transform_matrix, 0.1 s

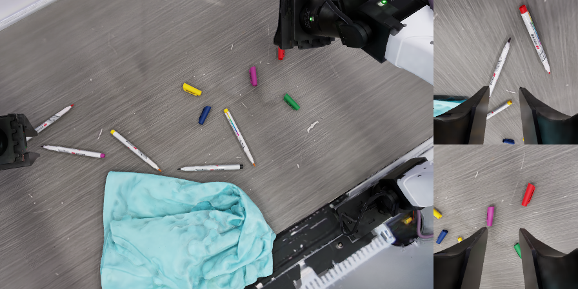R 355 -285 131, 58 0 -81, -31 -93 -22, 38. L 437 226 98, 18 13 -97, 92 -37 12, 36. Camera 146 0 759, 16 -10 -98, -53 -85 0
right matrix: 0.754 -0.307 0.581 0.355 -0.375 -0.927 -0.003 -0.285 0.540 -0.215 -0.814 0.131; gripper: 0.038
left matrix: 0.343 0.922 0.179 0.437 0.920 -0.368 0.134 0.226 0.190 0.118 -0.975 0.098; gripper: 0.036

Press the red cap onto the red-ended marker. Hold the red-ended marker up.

right matrix: 0.819 -0.419 0.392 0.365 -0.441 -0.897 -0.037 -0.301 0.367 -0.143 -0.919 0.105
left matrix: 0.151 0.985 0.085 0.462 0.989 -0.151 0.001 0.216 0.014 0.084 -0.996 0.083; gripper: 0.035
